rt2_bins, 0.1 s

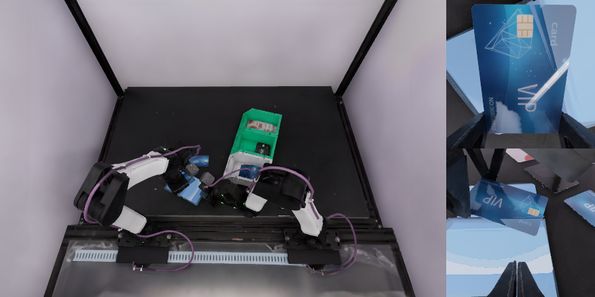R 195 108 25, 44 79 -42, 87 -49 -1, 0. L 200 210 34, 5 6 -100, -76 -65 -8, 53. Camera -182 -3 965, 51 3 -86, 2 -100 -2

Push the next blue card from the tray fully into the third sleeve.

0 128 128 128 128 128 128 255 129 128 128 128 128 128 109
